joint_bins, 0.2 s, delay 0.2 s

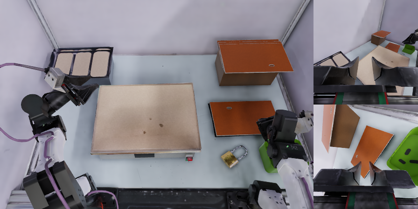R joints -6 45 30 -23 14 55, 266 -347 140, 75 -33 -58, -66 -49 -58, 26. L joints 28 66 36 52 71 -22, 317 289 312, 71 -69 14, -70 -71 0, 42. Camera -169 34 937, 54 3 -84, 4 -100 -2

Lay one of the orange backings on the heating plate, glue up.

121 133 140 121 112 97 79 128 128 128 128 128 128 121
